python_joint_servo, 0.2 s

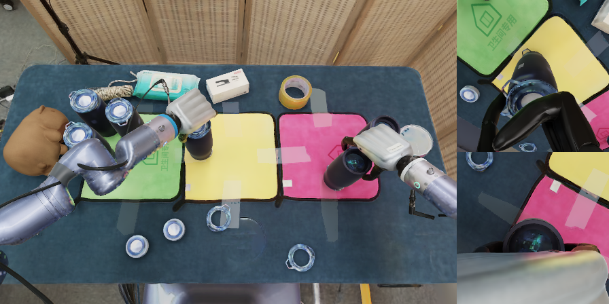R joints 54 -52 -9 -77 -94 39 30, 470 -329 176, -13 21 -97, 87 49 -2, 75, tips -10 85 130, -20 146 143, -27 81 91, -40 84 74, -56 80 64. L joints -61 -86 -55 -71 128 -20 -5, 550 74 183, -10 -9 -99, 73 -68 -1, 74, tips 21 82 132, 34 142 144, 34 79 85, 49 83 74, 61 81 59. Camera 229 -18 865, 35 1 -94, 3 -100 0
right.servo_j([0.941, -0.912, -0.150, -1.340, -1.649, 0.687, 0.525])
right.gripper.move(0.075)
right.move_thumb(-0.010, 0.085, 0.130)
right.move_index(-0.020, 0.146, 0.143)
right.move_middle(-0.027, 0.081, 0.091)
right.move_ring(-0.040, 0.084, 0.074)
right.move_little(-0.056, 0.080, 0.064)
left.servo_j([-1.060, -1.508, -0.963, -1.236, 2.241, -0.347, -0.089])
left.gripper.move(0.074)
left.move_thumb(0.021, 0.082, 0.132)
left.move_index(0.034, 0.142, 0.144)
left.move_middle(0.034, 0.079, 0.085)
left.move_ring(0.049, 0.083, 0.074)
left.move_little(0.061, 0.081, 0.059)

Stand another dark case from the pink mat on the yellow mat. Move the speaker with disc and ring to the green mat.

right.servo_j([0.981, -0.905, -0.085, -1.448, -1.506, 0.605, 0.368])
right.gripper.move(0.054)
left.servo_j([-1.039, -1.533, -1.028, -1.190, 2.330, -0.391, -0.151])
left.gripper.move(0.054)
